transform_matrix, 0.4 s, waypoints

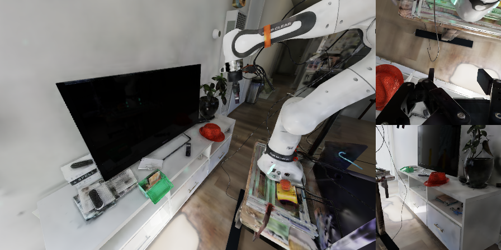R 265 -91 679, -30 4 -95, -18 98 10, 67. Camera 163 674 958, 41 -74 -53, -87 -50 2
matrix: -0.936 -0.177 -0.304 0.265 -0.199 0.979 0.041 -0.091 0.290 0.099 -0.952 0.679; gripper: 0.067

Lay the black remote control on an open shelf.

matrix: -0.603 -0.648 -0.465 0.341 -0.468 0.759 -0.452 -0.051 0.646 -0.055 -0.761 0.554
